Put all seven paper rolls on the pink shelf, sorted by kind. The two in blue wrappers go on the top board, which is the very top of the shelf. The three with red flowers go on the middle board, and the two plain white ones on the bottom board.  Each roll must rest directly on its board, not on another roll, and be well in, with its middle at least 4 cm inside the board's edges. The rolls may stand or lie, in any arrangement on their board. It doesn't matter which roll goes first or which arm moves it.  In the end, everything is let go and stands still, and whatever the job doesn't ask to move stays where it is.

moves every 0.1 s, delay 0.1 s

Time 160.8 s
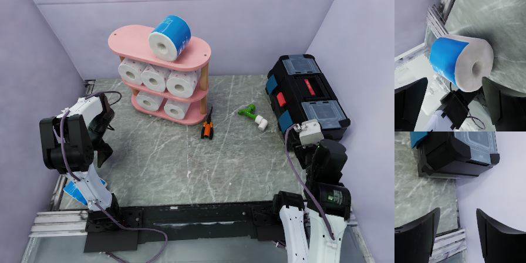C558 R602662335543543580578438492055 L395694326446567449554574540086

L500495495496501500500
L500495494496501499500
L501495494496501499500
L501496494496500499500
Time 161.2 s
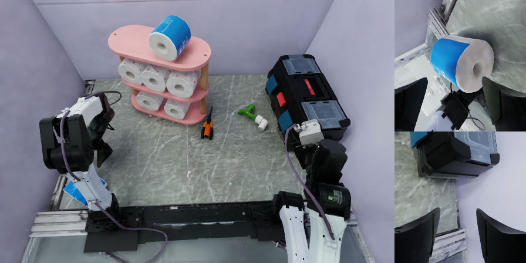C558 R602662335543543580578438492055 L394694326445567450554574540086

L501496494496500499500
L496503486496500499500
L492510479495500499500
L489515473495499499500
L489518475
L490520482504500500500
L490522486508501501500
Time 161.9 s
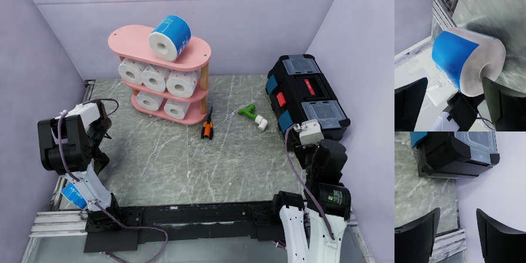C558 R602662335543543580578438492055 L393695315448561440555578531086

L492523494511500502500
L493523501514499503500
L493523509516500503500
L493523511516500503500
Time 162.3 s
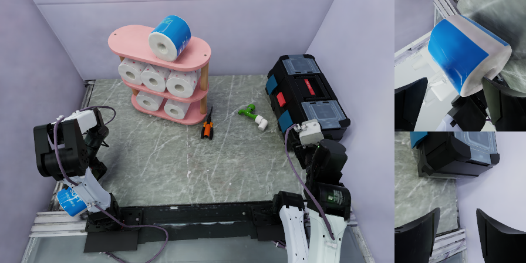C558 R602662335543543580578438492055 L393695307450558436556578528086

L493522514515501503500
L494522516515501503500
L494521517515501504500
L494520518515501504500
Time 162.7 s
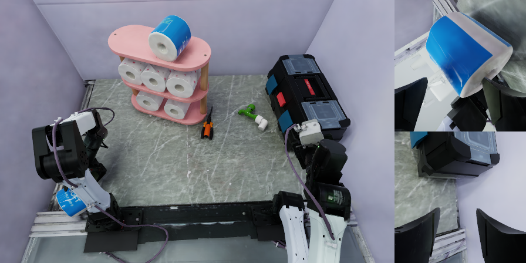C558 R602662335543543580578438492055 L392696306451559436556578529086

L494520518515501504460
L495519519515501504460
L495519519515501504460
L495520519515501503460
